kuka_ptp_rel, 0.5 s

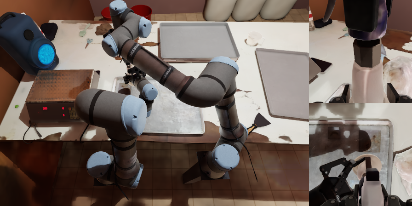R joints -39 -121 -49 -99 90 -35, 547 167 322, 0 0 -100, 100 -6 0, 33. L joints -107 -108 -130 24 129 -23, 552 167 209, 81 40 -43, 44 -90 0, 58. Camera -147 48 1024, 50 -3 -87, -5 -100 0

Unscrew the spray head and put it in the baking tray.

R: PTP_REL {A1 -0.13, A2 0.06, A3 0.12, A4 -0.15, A5 0.01, A6 -0.09}
R: GRIP(0.2)
L: PTP_REL {A1 0.00, A2 0.00, A3 0.00, A4 0.00, A5 0.10, A6 0.00}
L: GRIP(19.0)
